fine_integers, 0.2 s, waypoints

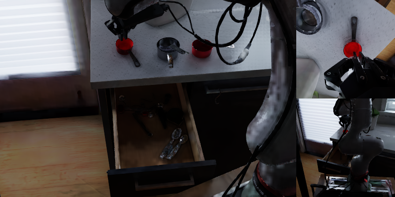R 672 152 77, 19 3 -98, -15 99 0, 14. Camera -284 467 829, 63 -27 -73, -40 -92 0
67199,15196,7719,-2267,29450,196,1391

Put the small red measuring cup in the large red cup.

68043,15297,7662,-2137,29383,238,1353
